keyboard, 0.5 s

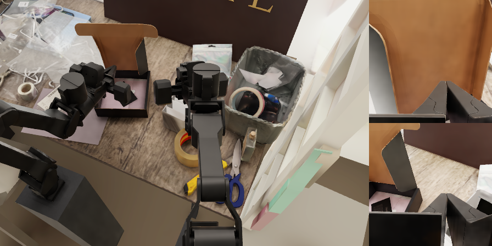R -3 675 543, -28 40 87, 96 13 25, 0. L -212 741 627, 39 16 91, 92 2 -40, 0. Camera 882, 0 86 51, 100 0 0

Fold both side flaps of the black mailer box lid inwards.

R> d14 r7 s21 k2 e2 L> d14 f2 w11 q2 j1
